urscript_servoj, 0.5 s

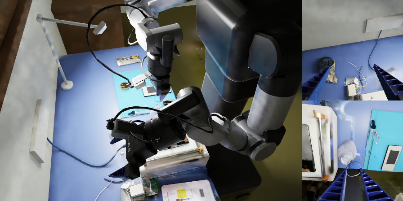R joints -69 -34 66 -123 -68 99 4, 224 -38 188, 5 0 -100, 11 -99 0, 32. L joints -7 9 7 -138 13 82 93, 438 231 268, 81 -9 -58, -14 -99 -3, 103. Camera 395 538 846, -15 -64 -75, -97 23 0
servoj([-1.2125, -0.5878, 1.1515, -2.1489, -1.1855, 1.7281, 0.0659]) # right
rq_move(175) # right
servoj([-0.1244, 0.1608, 0.1294, -2.4076, 0.2352, 1.4398, 1.6245]) # left
rq_move(0) # left

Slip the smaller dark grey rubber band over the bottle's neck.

servoj([-1.3479, -0.6016, 1.2369, -2.1066, -1.2763, 1.6238, 0.0695]) # right
rq_move(188) # right
